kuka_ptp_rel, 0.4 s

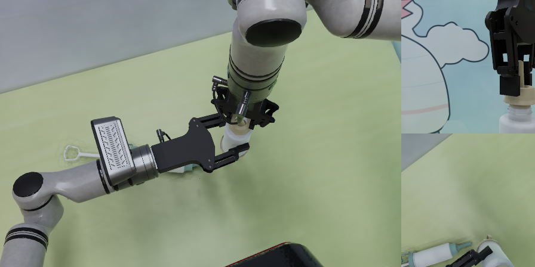R joints 87 72 -122 -82 100 104 111, 311 -102 308, 0 0 -100, -67 -75 1, 28. L joints -41 -110 119 38 -144 -75 119, 309 -96 234, -8 -100 -2, -100 8 0, 42. Camera 125 43 1007, 26 -11 -96, -39 -92 0

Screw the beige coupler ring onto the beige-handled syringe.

R: PTP_REL {A1 -0.72, A2 0.24, A3 -0.30, A4 -0.62, A5 -0.49, A6 -0.62, A7 0.09}
R: GRIP(0.0)
L: GRIP(0.3)
